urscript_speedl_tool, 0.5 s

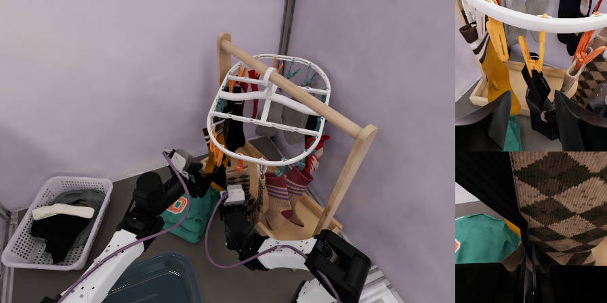R -6 813 535, -13 1 99, 99 -1 13, 4. L -70 662 523, 66 -3 75, 75 -4 -66, 50. Camera 1013, -1 74 67, 100 1 0

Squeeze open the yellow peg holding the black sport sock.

speedl(in_tool([0.000, -0.002, -0.001, 0.00, 0.00, 0.00]), a=5) # right
rq_move(255) # right
speedl(in_tool([0.026, 0.004, -0.002, -0.02, 0.08, 0.01]), a=5) # left
rq_move(107) # left
